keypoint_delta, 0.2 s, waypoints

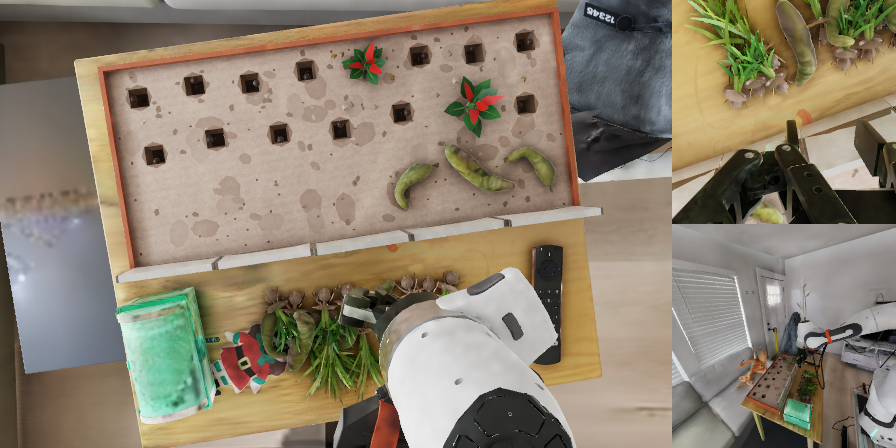R 96 636 -124, -1 100 5, -97 -2 22, 45. Camera 777, 5 100 -6, 100 -5 0

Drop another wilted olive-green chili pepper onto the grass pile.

R508501561501499473504501506
